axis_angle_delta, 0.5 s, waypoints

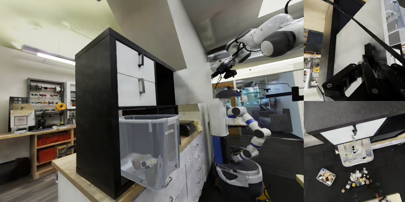R 483 -504 592, 72 40 -57, -48 88 0, 16. Camera 382 513 379, 56 -82 7, -82 -57 -6

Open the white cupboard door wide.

position: 0.0 -0.9 0.1; rotation: 0.53 -0.74 0.42 1.1; gripper: 0.0
